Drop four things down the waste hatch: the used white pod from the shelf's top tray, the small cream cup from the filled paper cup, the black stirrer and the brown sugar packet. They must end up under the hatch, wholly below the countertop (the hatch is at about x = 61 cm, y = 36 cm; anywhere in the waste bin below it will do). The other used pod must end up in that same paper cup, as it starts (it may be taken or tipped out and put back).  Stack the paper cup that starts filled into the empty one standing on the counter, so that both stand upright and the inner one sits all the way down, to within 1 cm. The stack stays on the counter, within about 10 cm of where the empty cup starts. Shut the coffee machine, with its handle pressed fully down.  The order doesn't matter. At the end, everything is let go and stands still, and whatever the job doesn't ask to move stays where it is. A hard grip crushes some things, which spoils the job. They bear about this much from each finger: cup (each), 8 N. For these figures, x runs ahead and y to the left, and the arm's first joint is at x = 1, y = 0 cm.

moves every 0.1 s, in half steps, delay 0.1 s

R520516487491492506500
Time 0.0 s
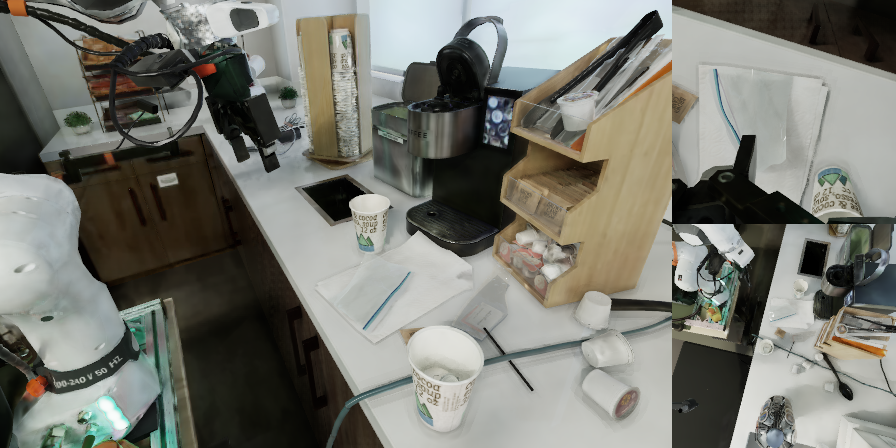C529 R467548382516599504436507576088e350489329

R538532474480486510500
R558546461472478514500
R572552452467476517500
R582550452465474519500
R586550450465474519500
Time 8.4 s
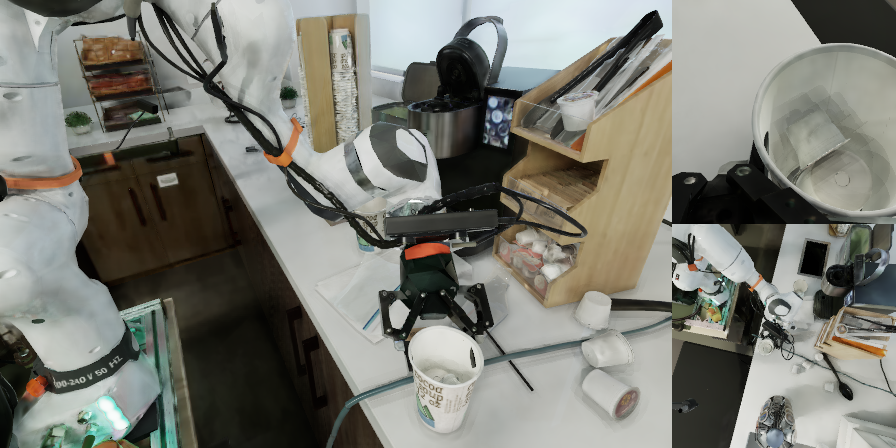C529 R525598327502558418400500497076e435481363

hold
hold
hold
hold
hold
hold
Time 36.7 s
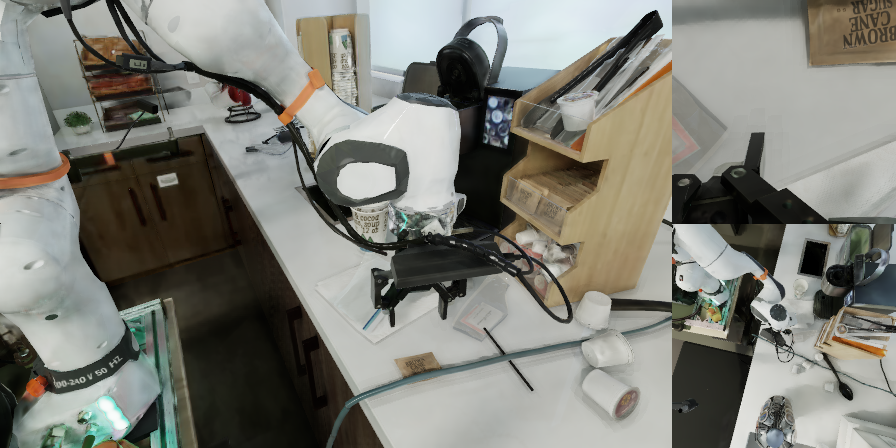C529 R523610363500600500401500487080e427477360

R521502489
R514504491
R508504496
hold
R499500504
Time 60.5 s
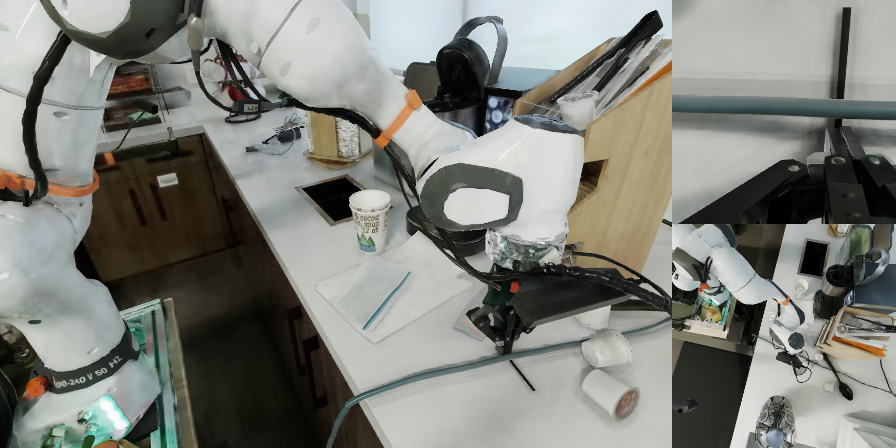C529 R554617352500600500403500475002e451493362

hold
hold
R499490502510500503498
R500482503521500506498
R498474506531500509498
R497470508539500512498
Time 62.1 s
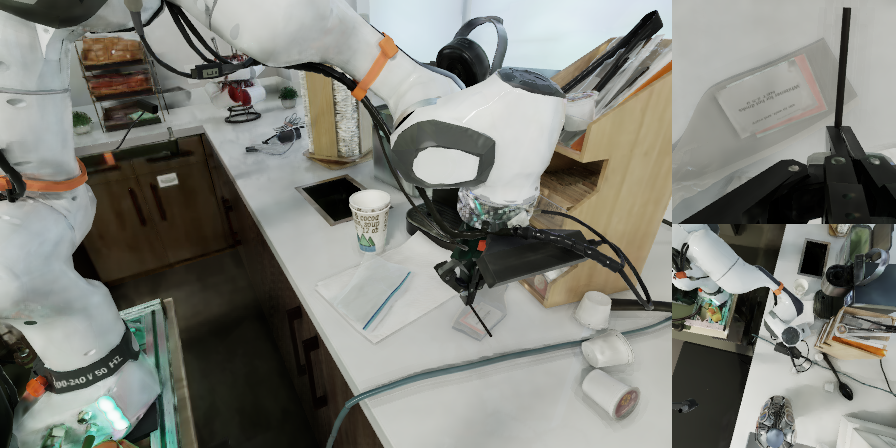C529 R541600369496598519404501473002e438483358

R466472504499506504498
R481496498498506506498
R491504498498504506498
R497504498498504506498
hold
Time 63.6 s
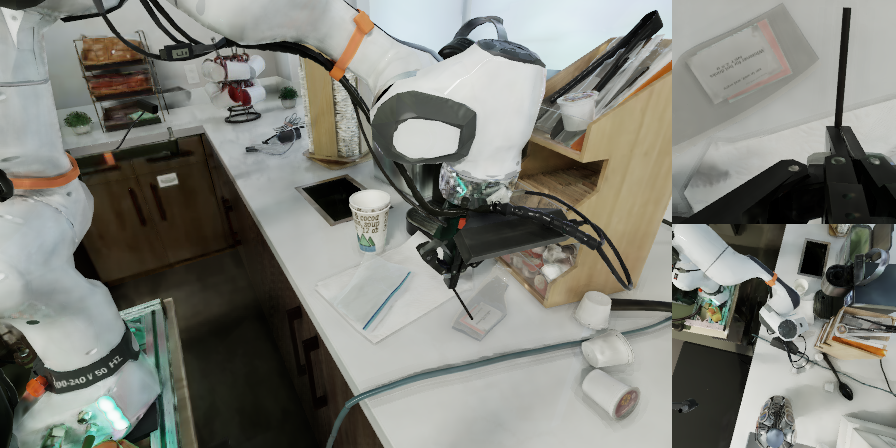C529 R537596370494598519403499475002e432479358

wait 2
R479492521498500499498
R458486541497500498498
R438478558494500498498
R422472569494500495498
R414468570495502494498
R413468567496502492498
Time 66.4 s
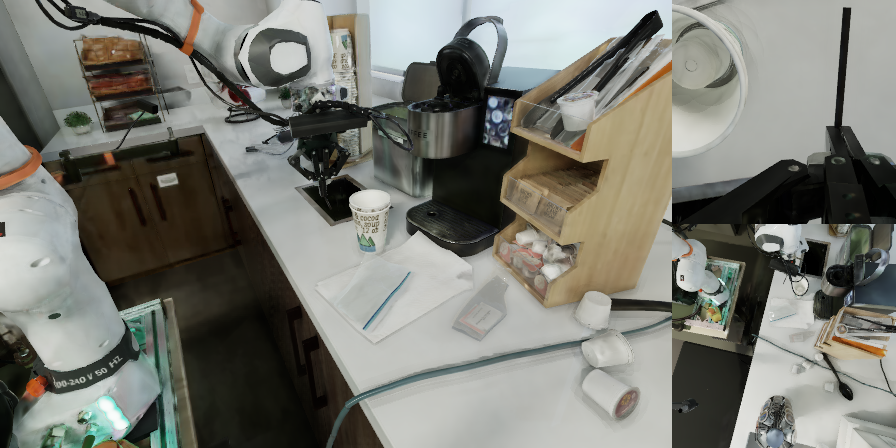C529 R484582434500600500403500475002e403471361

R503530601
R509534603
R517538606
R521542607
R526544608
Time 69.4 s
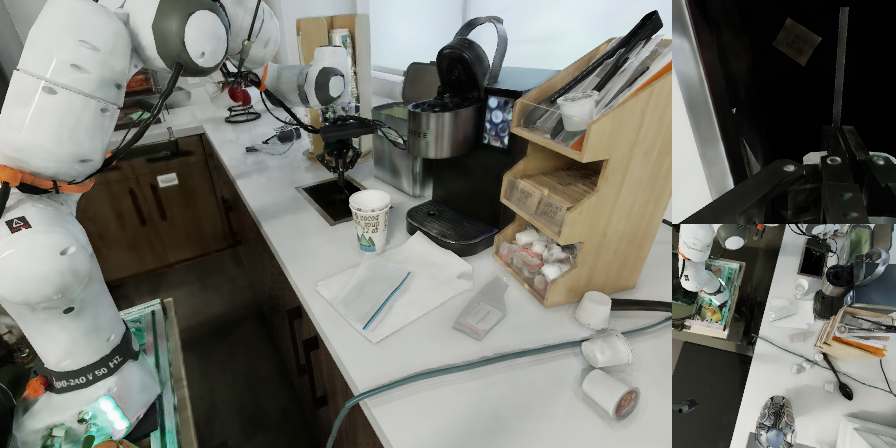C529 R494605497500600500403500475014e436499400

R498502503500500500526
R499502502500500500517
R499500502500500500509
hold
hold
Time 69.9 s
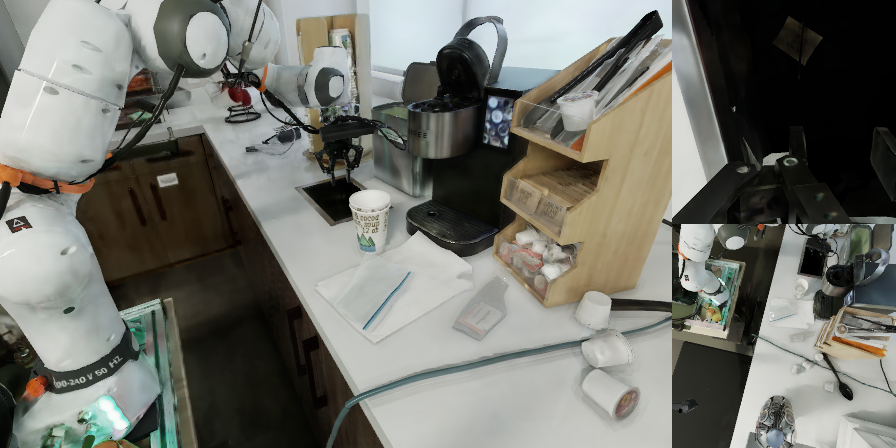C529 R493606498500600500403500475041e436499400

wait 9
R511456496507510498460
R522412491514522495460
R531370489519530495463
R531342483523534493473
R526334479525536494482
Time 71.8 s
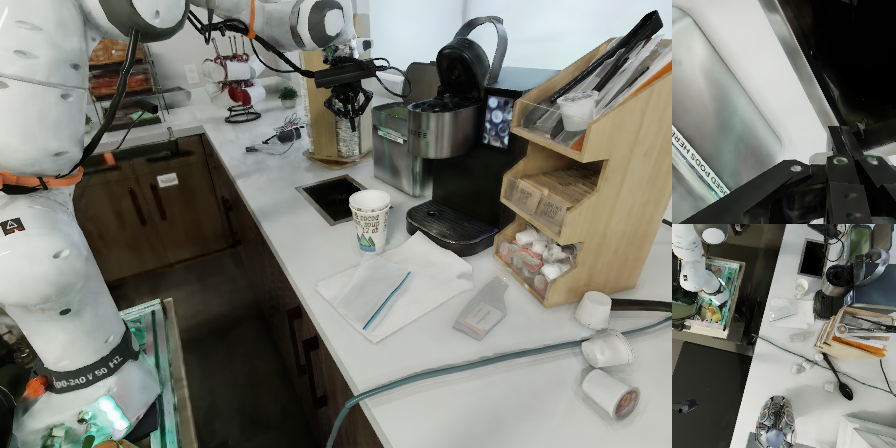C529 R506562497514597519401512511001e428486388

R521356466524538495500
R526358467525538494500
R538360466526538495500
R548362466526538495500
R560376468526536495500
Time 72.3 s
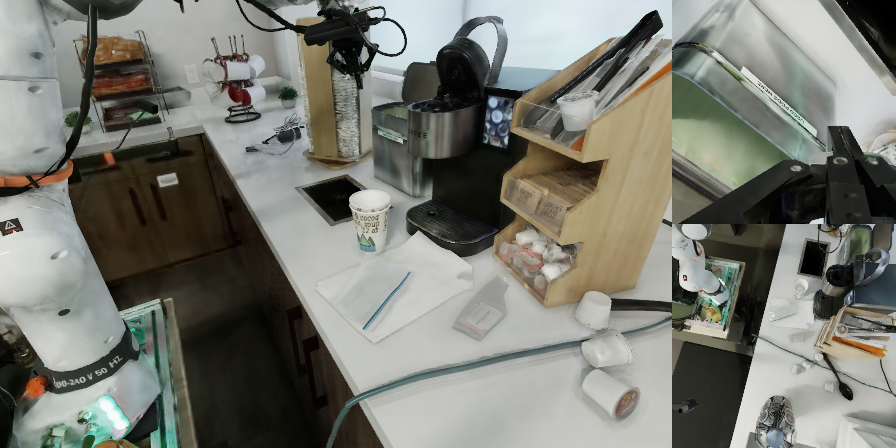C529 R513535492525593528408514536001e423480381

R564392469526536495500
R565412471522530497500
R565426474522528497500
R568436477521524496500
R571442476521524496500
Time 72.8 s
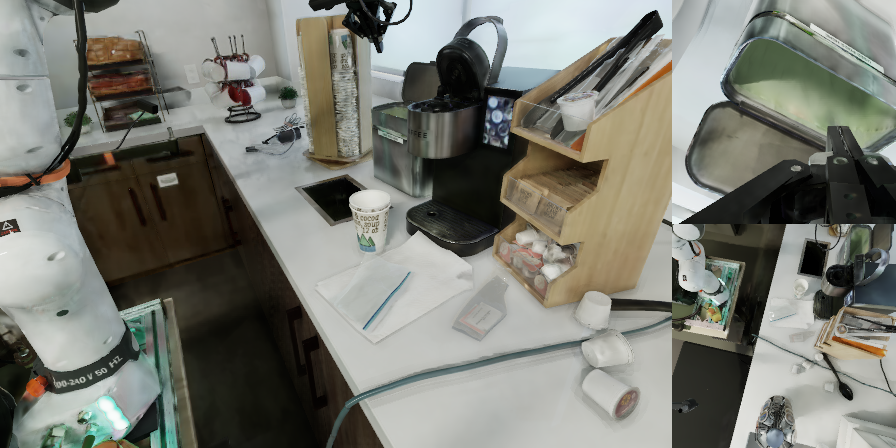C529 R525518486535588532418513555001e423479378

R577448478521522496500
R583452480521522496500
R589458482522520494500
R592462485522520494500
R594464486520520493500
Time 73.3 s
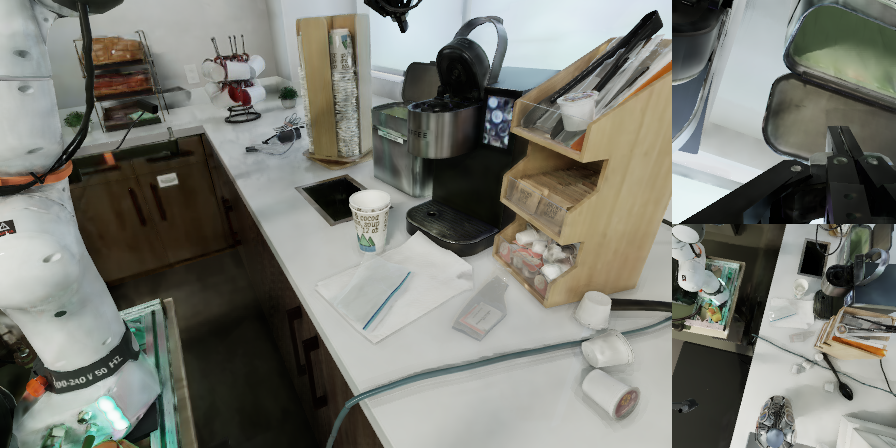C529 R537510480542584534426510567001e425480378

R594466486519520495500
R594464486519520495500
R597464486520520493500
R598462484520520493500
R598464484520518493500
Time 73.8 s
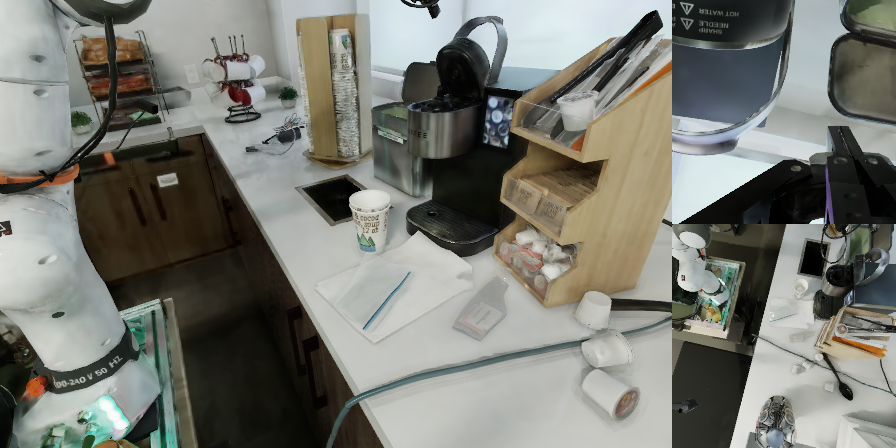C529 R554504474551579534438506578001e432484379

R598466487520518493500
R601470489520518493500
R605480495518512493500
R607490499512506494500
R603506503508500496500
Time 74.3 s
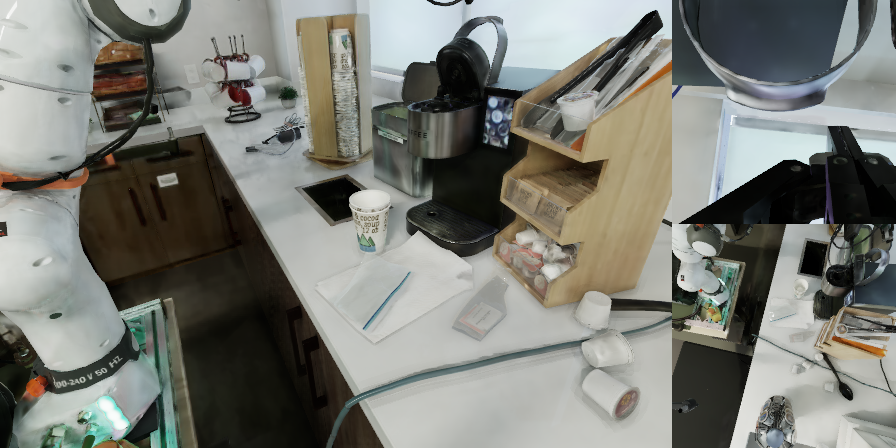C529 R570499469557575534447501585001e441492383

R592516508507498498500
R570516514504494498500
R548522519504492495500e568604537
R530526520504490495500
R518526519504490495500
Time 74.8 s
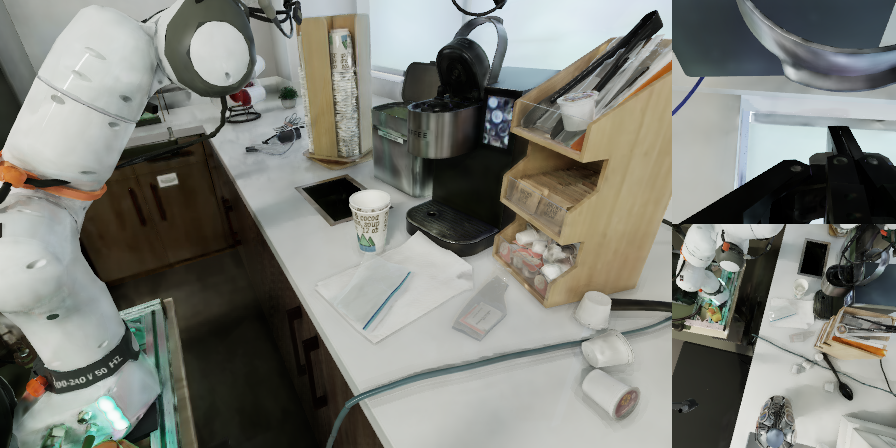C529 R583504468557575533450500587001e453506388

R507516513502490497500
R503512510501492496500
R501512506501492496500
R499516504501492496500
R496518502500492497500
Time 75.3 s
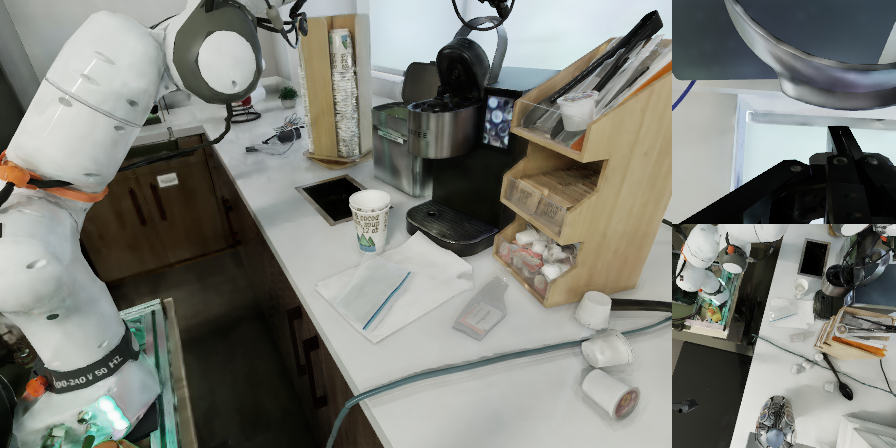C529 R585508470558573535450499586001e454507389

R493516500498492499500
R490516497500492500500
R491510496500492500500
R491504496501492498500
R491498496500492497500
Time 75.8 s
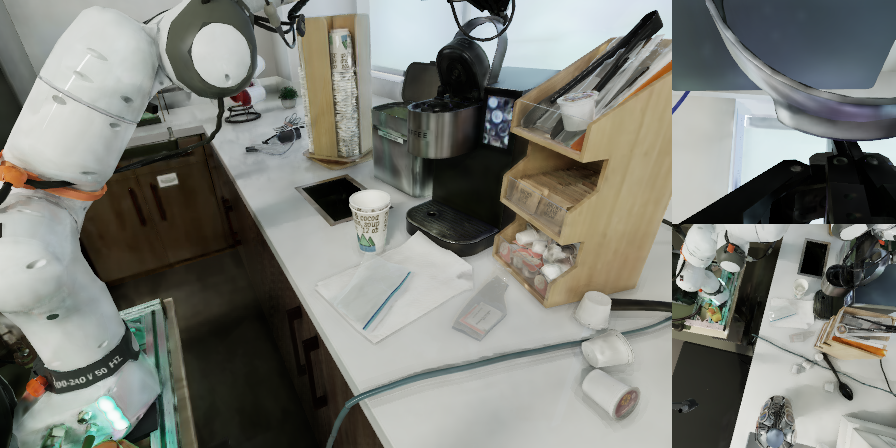C529 R585511470558574535449499586001e453506388

R492496497500492497500
R492496497500492497500
R492496497501492498500
R491504496
R492514494
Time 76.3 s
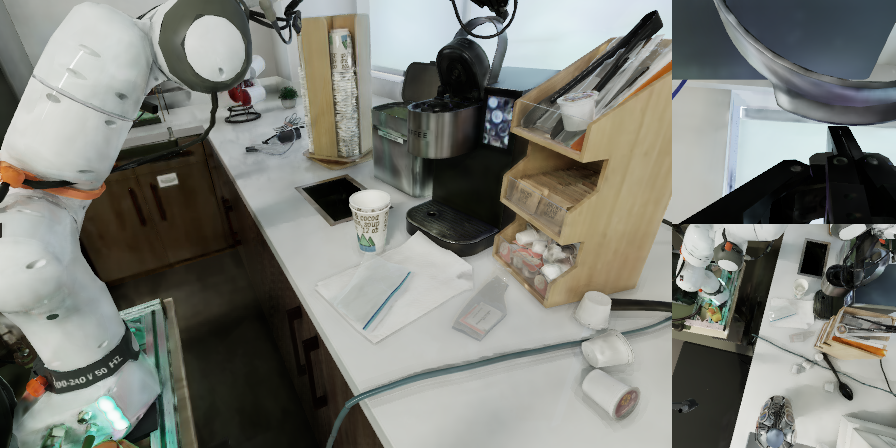C529 R584508470559572537447499585001e451503387

R495524496
R500528500
R502522504
R502512504
R502500504
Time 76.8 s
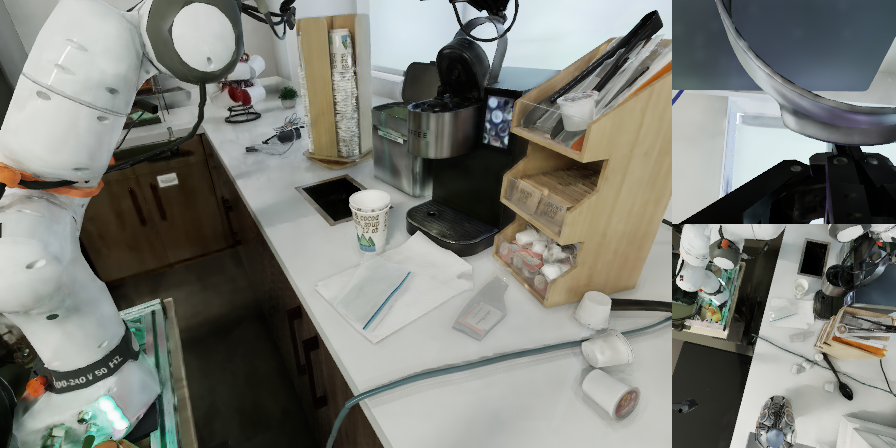C529 R584512469557573537446499584001e450501386

R502494504
R502494504
R502494504
R502494504
R502496504
R500498503
hold
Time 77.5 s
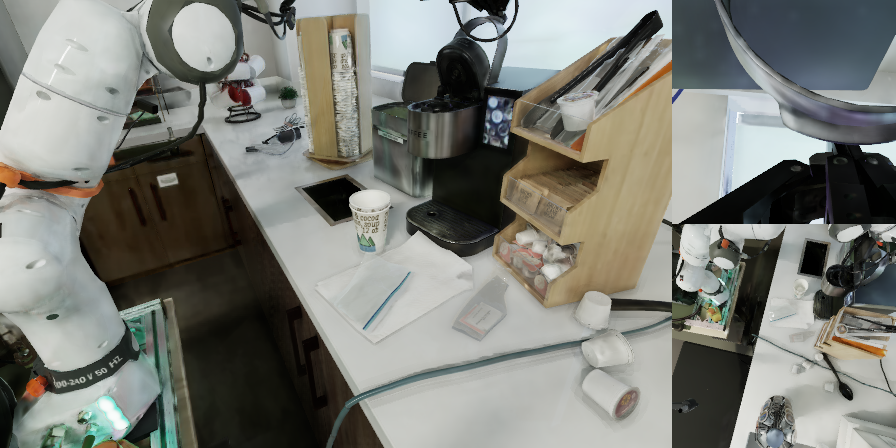C529 R584511470557573537446499584001e450501386

R502504501
R502504501
R502504501
R502504501
hold
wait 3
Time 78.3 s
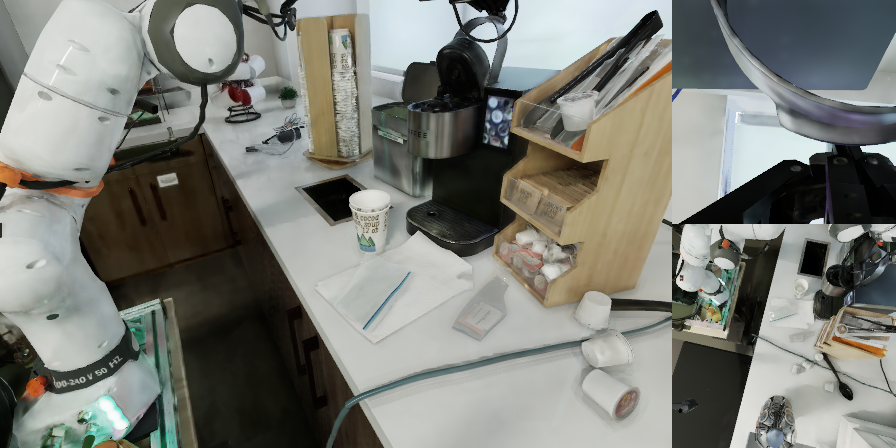C529 R584511470557573537446499584001e450502386

hold
hold
hold
hold
hold
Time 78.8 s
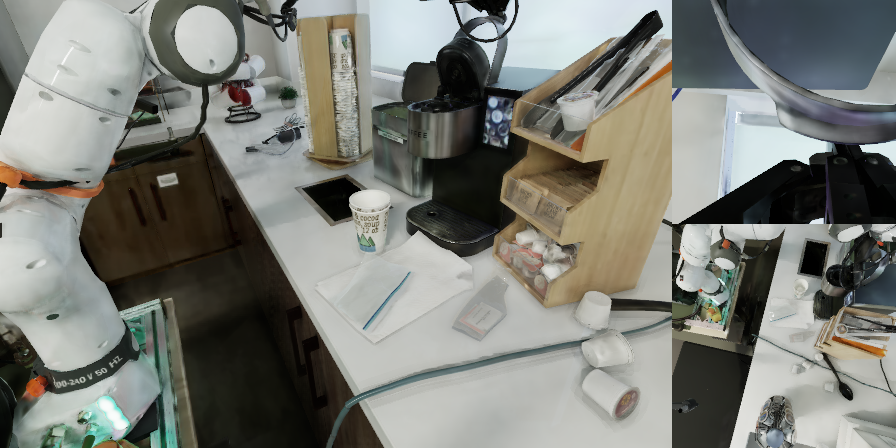C529 R584511470557573537446499584001e450501386

R487502490498502503500
R473504482496502505500
R458502473494502508500
R442498463493502510500
R428492452491502511500
R417488447492502514500
R406492438489502517500
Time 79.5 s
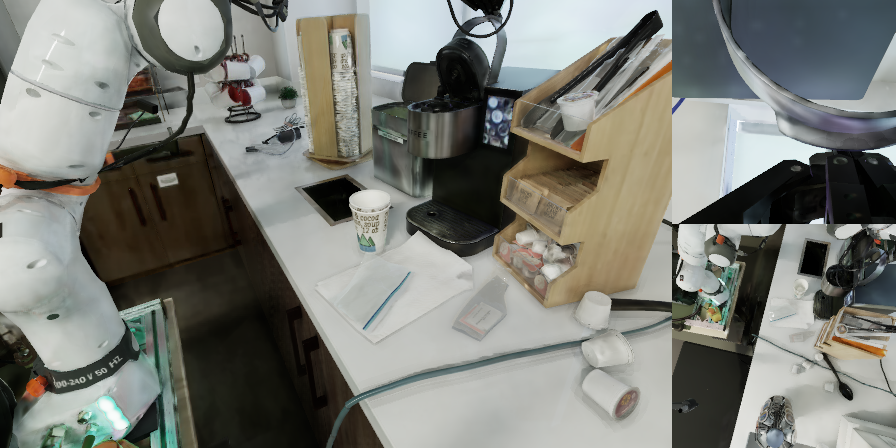C529 R579509467555576535446500584001e446496384

R399496435489502517500
R397504434489502517500
R394512434491502516500
R394522434492502514500
R393528436493502512500
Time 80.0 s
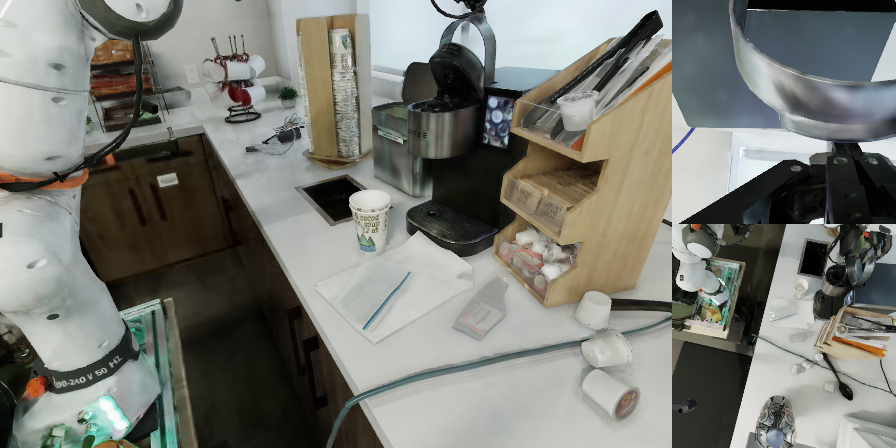C529 R567507458549581531446500584001e436486377

R393538436494502511500
R395544437496500509500
R399552441494500508500
R403558446496500505500
R409564451496500505500
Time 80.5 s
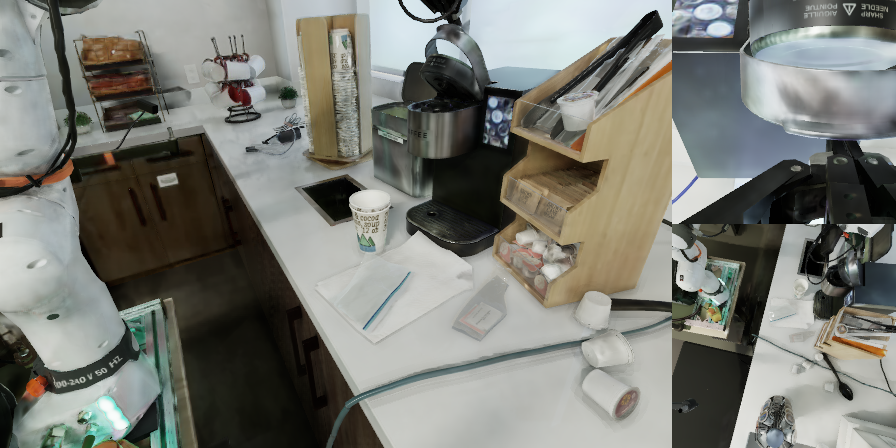C529 R553513449544586528447500585001e425478370

R414568454
R420572459498500503500
R426576461
R434576467499500502500
R442572473
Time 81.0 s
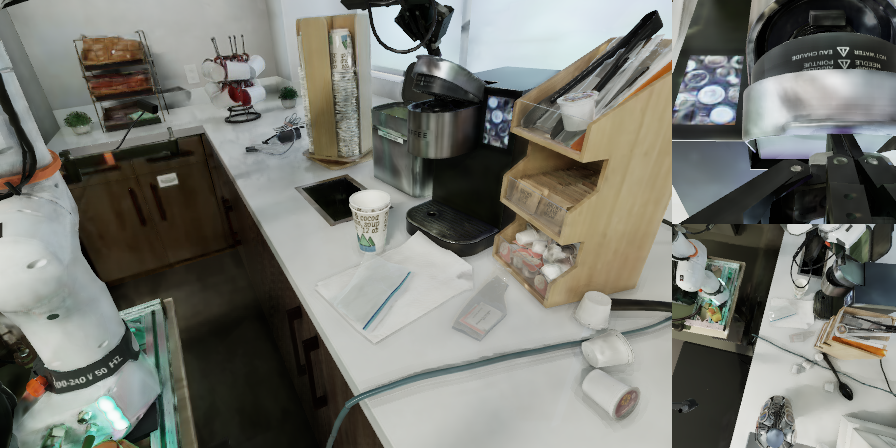C529 R543525443540588525447500585001e416474365

R450560479500500500500
R459548484
R464538488501500498500
R469530491
R472522494
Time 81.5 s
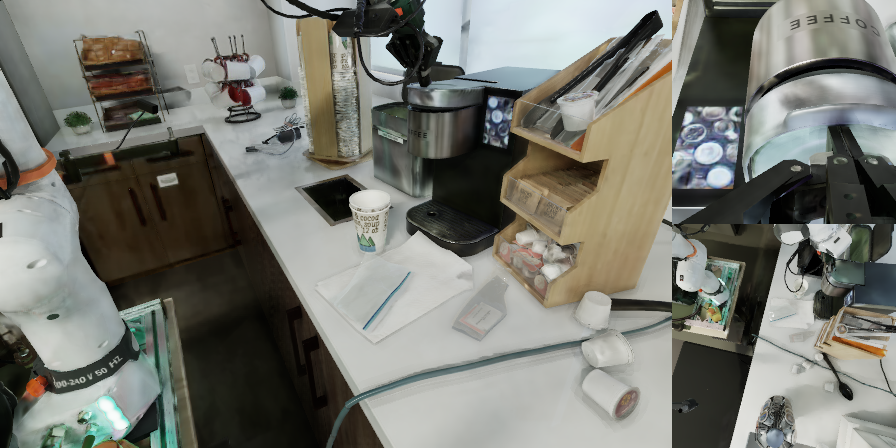C529 R539534440538589524447500585001e413473363

R475520496501498498500
R475522496
R475528496
R475534496
R475538496
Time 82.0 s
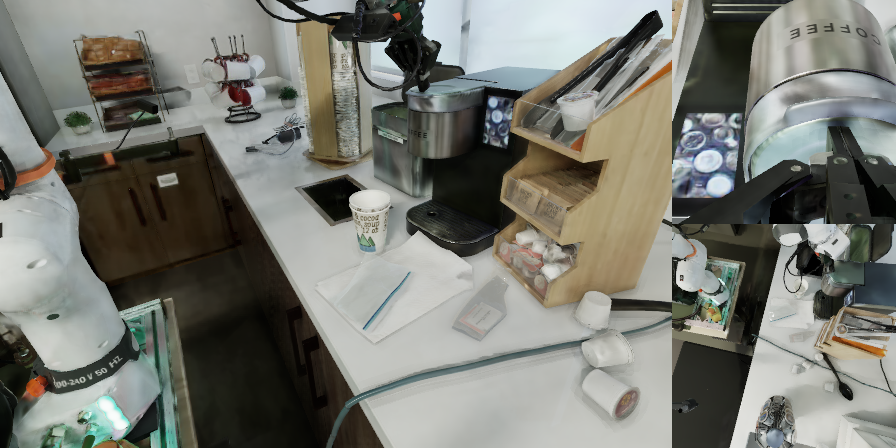C529 R539535440538589524447500585001e413473363

R475538496
R475538496
R475538496
R475538496
R475538496
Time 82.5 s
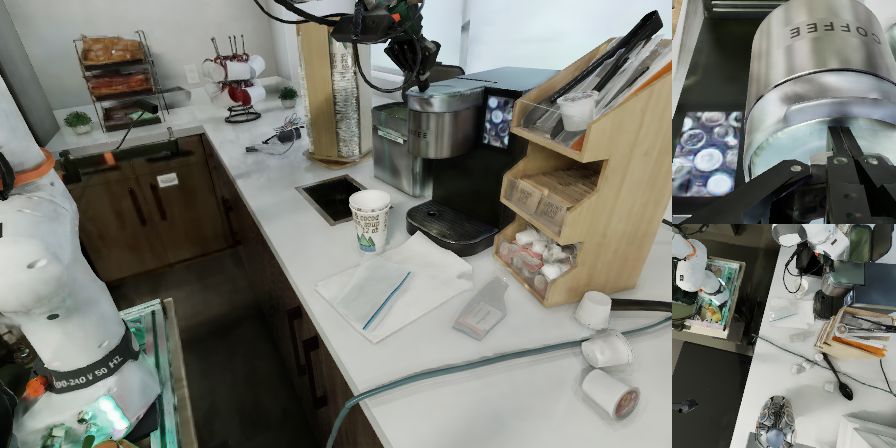C529 R539534440539589525447499585001e412473362

R475538496
R475538496
R475538496
R472496491
R467452484
R479432469498502503540
R493416457498506503540
R515434444499510502540
R535460438498514503540
R546486437498516503540
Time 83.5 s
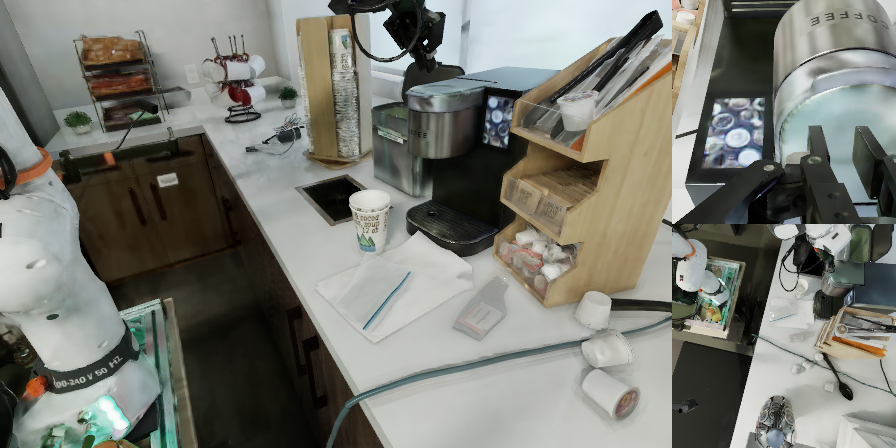C529 R541523432538590522451499587030e411472361

R553498440498516503540
R560504445498516503534
R561504446498516503526
R564502446498516503517
R564500446498516503508
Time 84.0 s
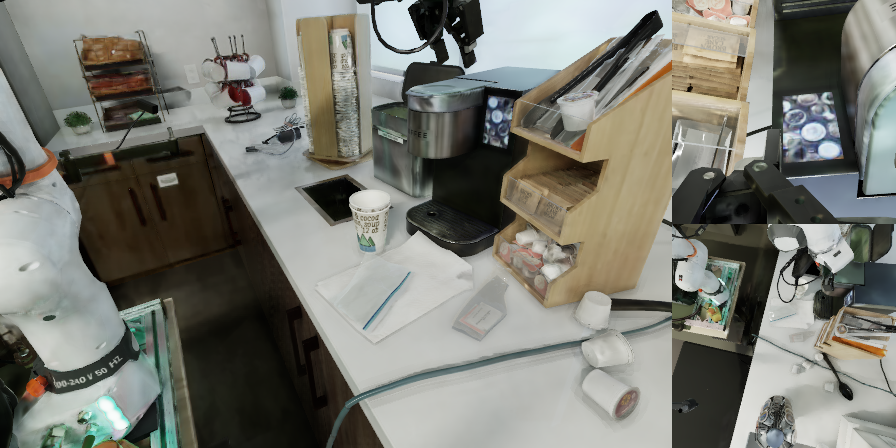C529 R551523419539591517461499592073e416473361

R564500446498516503500
R564500446499518504500
R566502447499518504500
R566502447499518504500
R567504448499512504500
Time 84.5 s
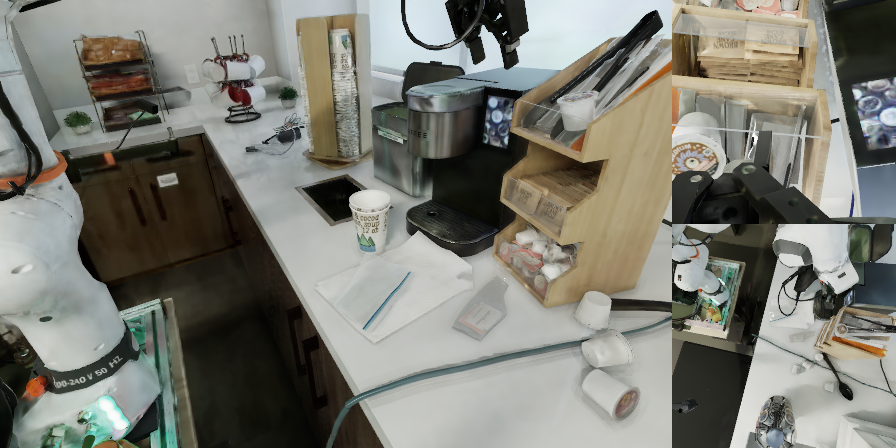C529 R562523406538592512471500596072e424476362

R567504448500508503500
R550502468
R546504470
R541504473
R539502472500494500500
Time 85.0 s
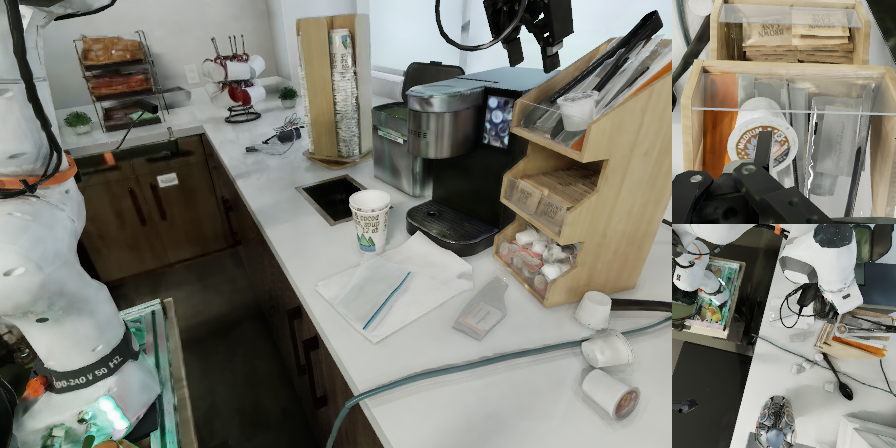C529 R572524397538592510476499597072e431479363

R531502479498494499500
R529502482498494499500
R524504485500494500500
R521504489500494500500
R520504487
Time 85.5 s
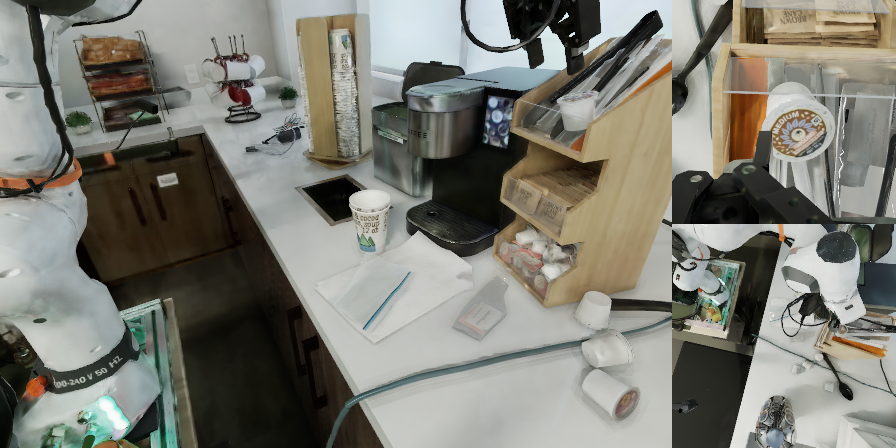C529 R577524393538592509476500597072e435482364

R520502487
R517502488
R517502488
R516502489
R512502494
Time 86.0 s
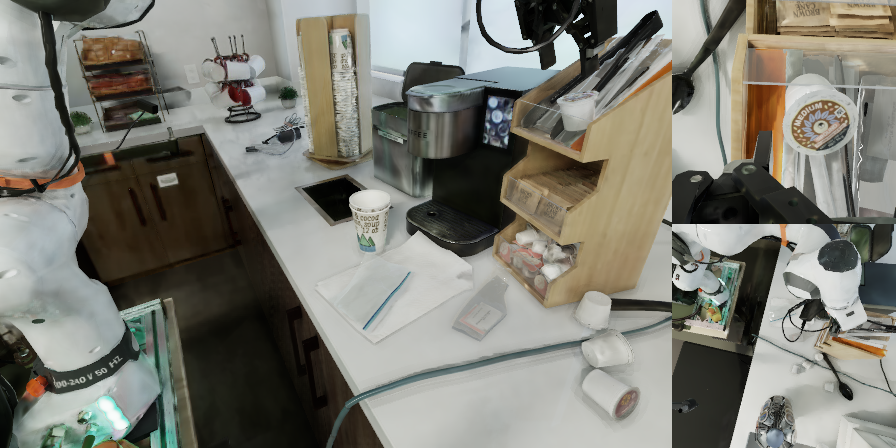C529 R579524390538592509476500597072e438483364

R507502498
R504502501
hold
hold
hold
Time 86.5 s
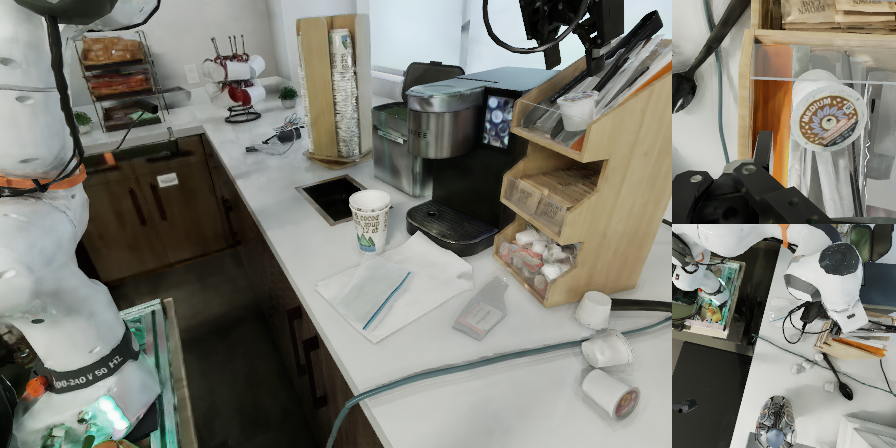C529 R580524389538592509476500597072e439484363

hold
hold
R499502504
R499500504
R499500504
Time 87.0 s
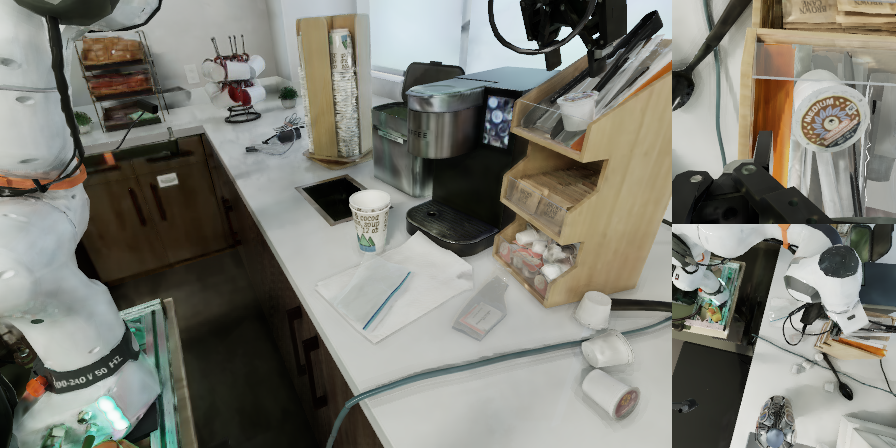C529 R580524389538592510474500597072e439484363

hold
hold
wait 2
R504520501
R509536502
R512538501
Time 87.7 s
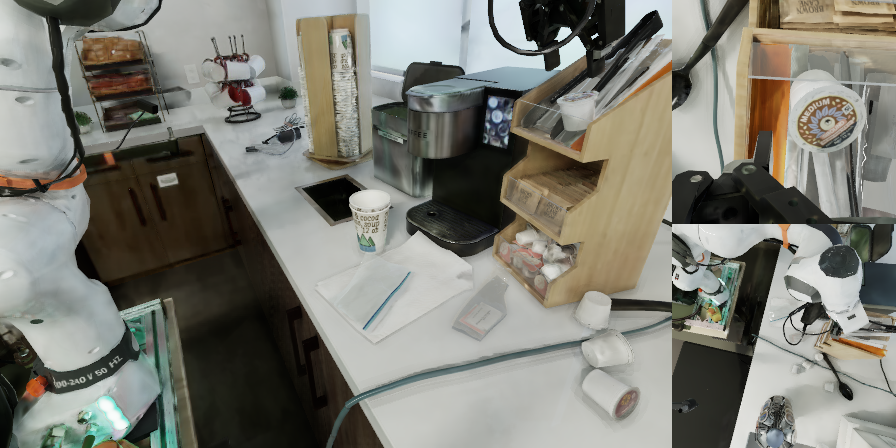C529 R580526390537592510474500596072e440484363

R513544503
R518540503
R515536504
R512524504
R510520503
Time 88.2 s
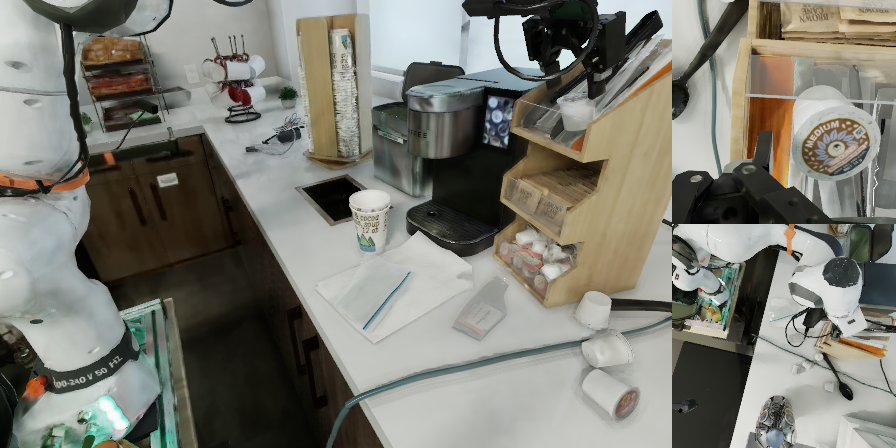C529 R583533390536593509474500597072e442486364

R508518503
R509518504
R509522504
R510522503
R510520503
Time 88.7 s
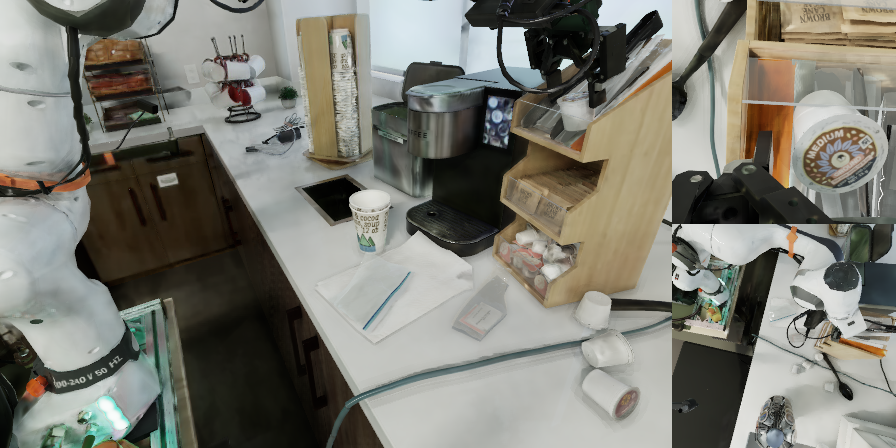C529 R584535390536593510474500597072e443486364

R506514502
R504508501
R503504502
R502502501
R502502501
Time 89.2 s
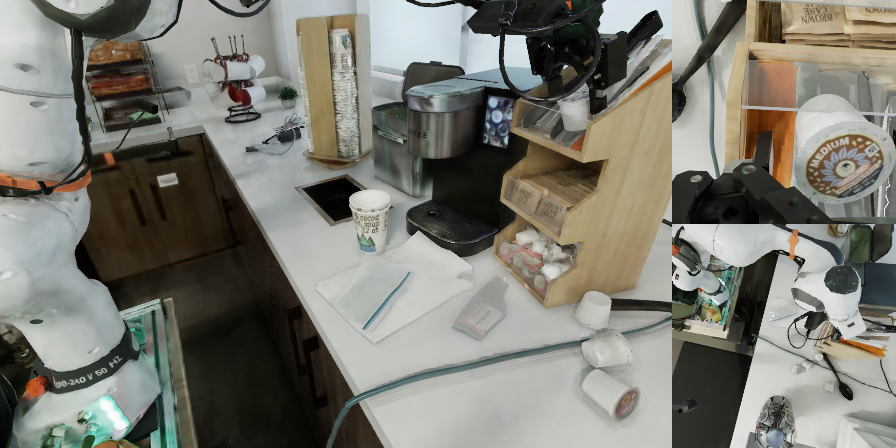C529 R585537391536593510474500597072e443487365

R499504502
R496502502501500498460
R494500501500500500460
R493496500500500500461
R493494500500500500471
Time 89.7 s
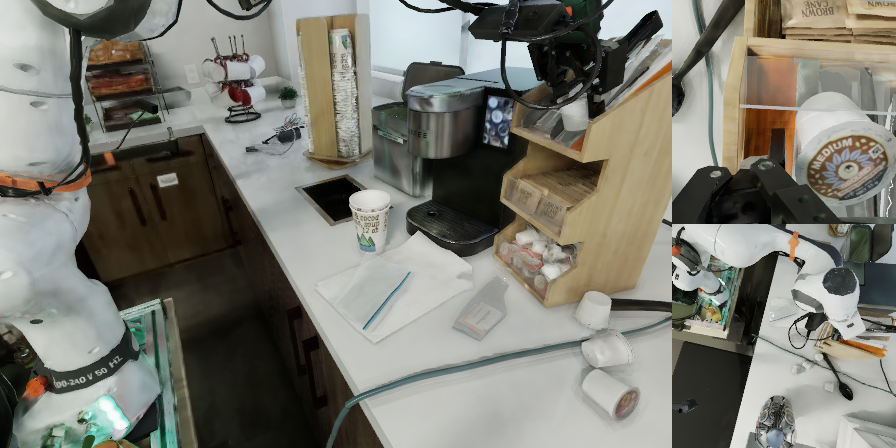C529 R586538391538592510474500597051e443487364

R493496500500500500480
R494498501500500500480
R497500500499500502480
hold
hold
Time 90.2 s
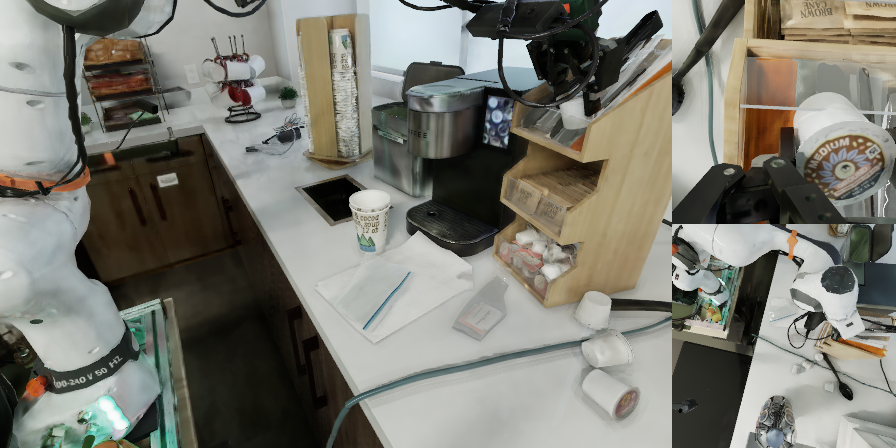C529 R585537391538592510474500597050e442486364

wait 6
R492458497
R486412495
R465398496
R448400498
R430432502
R417462507
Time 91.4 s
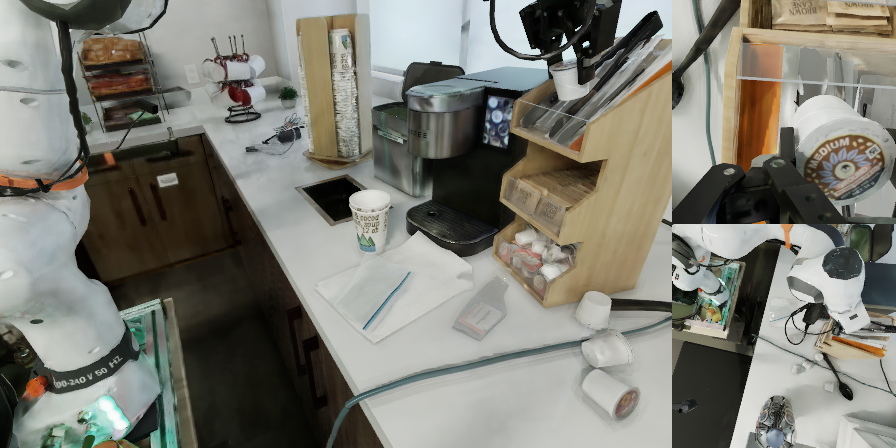C529 R578523392536593511472499596050e438483363

R409490513
R401506520
R404514530500504497490
R411518538501502496490
R419524546500500493490
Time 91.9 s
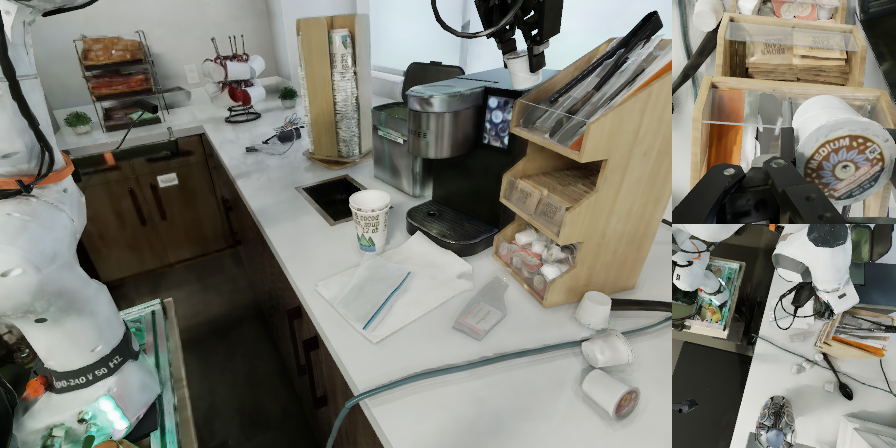C529 R562523397533594511471499596050e426477361

R425528551500498493490
R432530556500498493490
R435532559499498494490
R438530558500500493490
R441528558500500493490
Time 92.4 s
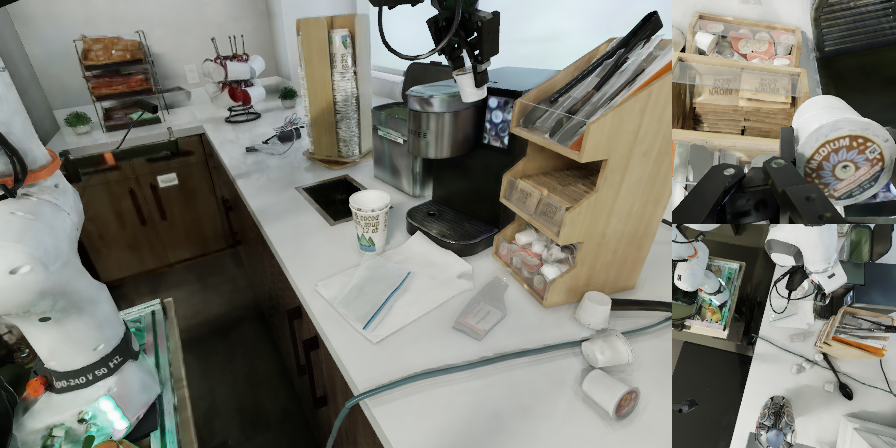C529 R548529409531594512466499594050e416473360

R443528557500500493490
R445526559500500493490
R447528560500500493490
R448530561502500491490
R451532561502498491490
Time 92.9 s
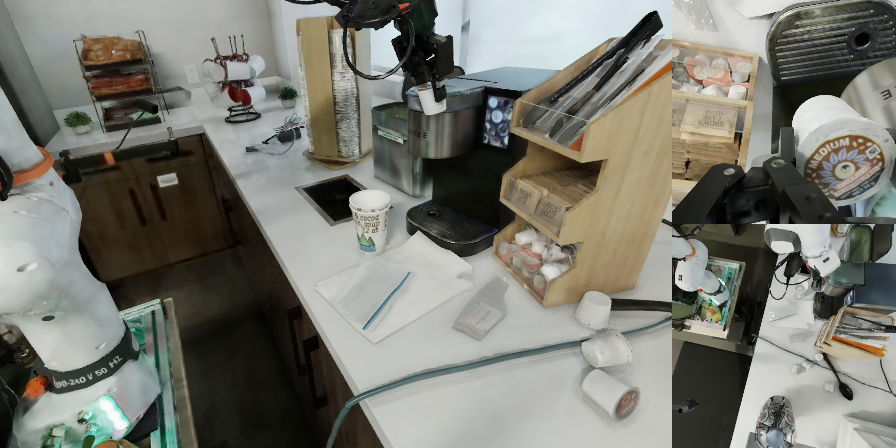C529 R536536421529595512462500592050e410472359

R454534560502498491490
R457536560502498494490
R458536561502500494490
R463538562502502494490
R466540564502502494490
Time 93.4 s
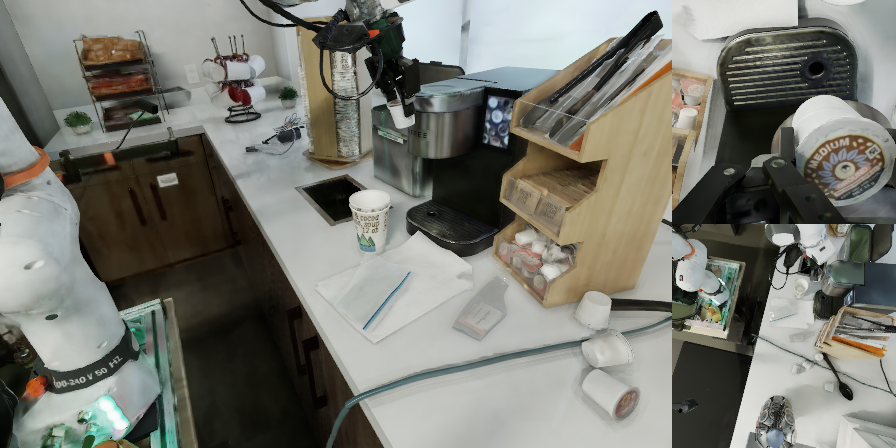C529 R525545433526596513457499590050e408472360

R467542566502504494490
R472544567502504494490
R478548569502506494490
R482554572502506494490
R487558573502504494490
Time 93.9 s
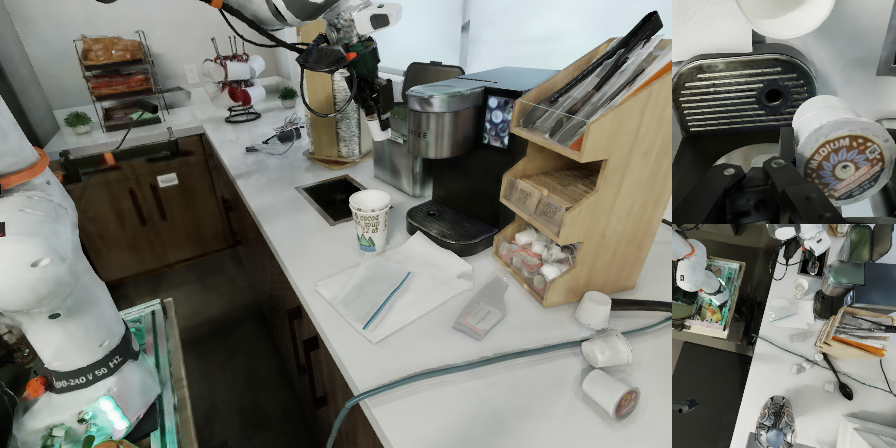C529 R516554444524596512456500590050e408472363

R490560576501504496490
R492560577502504497490
R493560578502506497490
R495560579504506495490
R496560580504504495490
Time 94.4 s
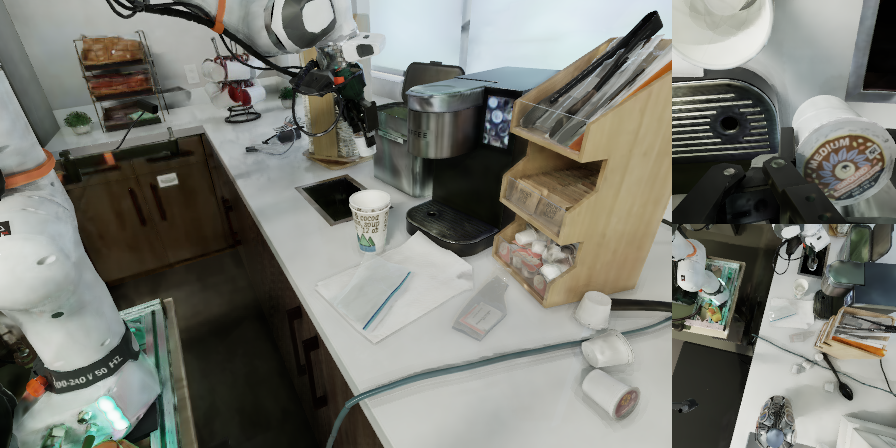C529 R509566456522597510456501590050e412474368

R495560582504504498490
R497560583504504498490
R498558584504504498490
R499558587505504496490
R498560589504504498490
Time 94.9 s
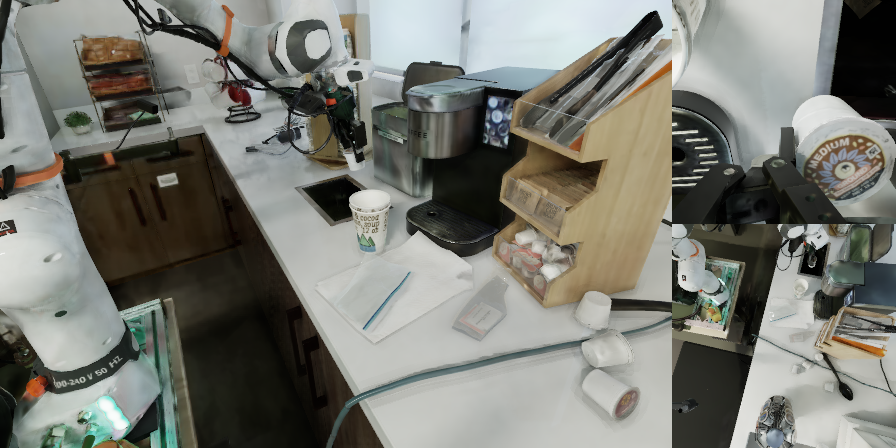C529 R503578467520598509455501589050e418477375

R496560590504506498490
R498562592504506498490
R499562593505506496490
R500558588505504496490
R502552582505504496490
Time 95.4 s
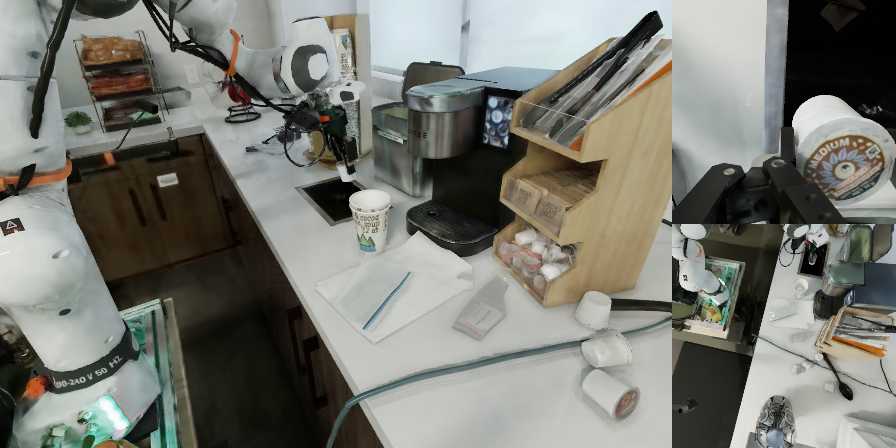C529 R498590478518598507454502589050e423481382

R505542572507504498490
R512526557507506498490
R514520551505506496490
R515516547506506495490
R513514545506506495490
